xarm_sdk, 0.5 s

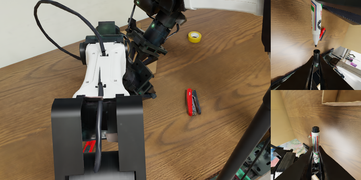R 365 4 179, -5 66 -75, -2 -75 -66, 14. L 257 15 180, -3 -62 -78, 0 -78 62, 14. Camera -93 260 694, 56 -32 -76, -50 -87 0
right.set_servo_cartesian([364.5, 3.7, 178.7, -138.5, 2.6, 1.0])
right.set_gripper_position(127)
left.set_servo_cartesian([257.5, 14.9, 180.0, 141.7, 1.6, -1.1])
left.set_gripper_position(127)

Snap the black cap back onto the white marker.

right.set_servo_cartesian([364.5, 3.0, 179.7, -138.5, 2.5, 1.1])
right.set_gripper_position(0)
left.set_servo_cartesian([265.5, 15.2, 178.6, 141.7, 1.6, -0.9])
left.set_gripper_position(0)
